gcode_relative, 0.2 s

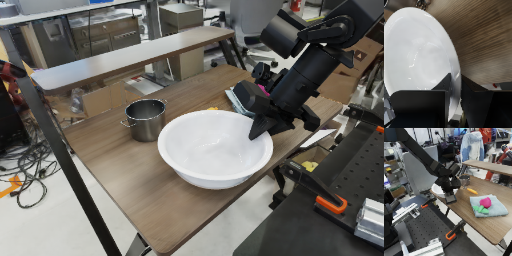R 374 110 65, 32 39 -86, -31 -81 -49, 7. Camera 138 465 380, 63 -52 -58, -65 -76 -3

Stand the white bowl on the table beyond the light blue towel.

G91 G1 X7.5 Y-3.6 Z27.1 A0.0 B0.0 C0.0 S0.0
